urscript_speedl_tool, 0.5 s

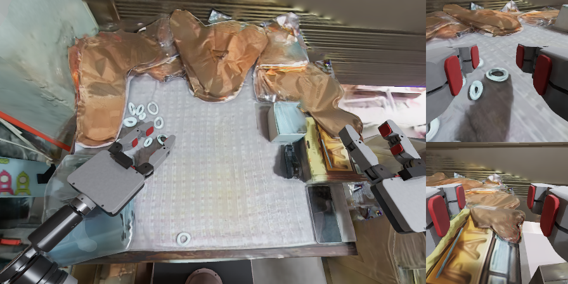R 450 474 232, -15 19 97, 99 3 15, 106. L -135 577 248, 51 32 80, 84 4 -55, 68. Camera 623, 5 93 36, 100 -5 0

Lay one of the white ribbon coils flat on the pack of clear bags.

speedl(in_tool([0.000, 0.000, 0.000, 0.00, 0.00, 0.00]), a=5) # right
rq_move(1) # right
speedl(in_tool([-0.044, 0.002, 0.015, 0.00, 0.00, 0.00]), a=5) # left
rq_move(94) # left
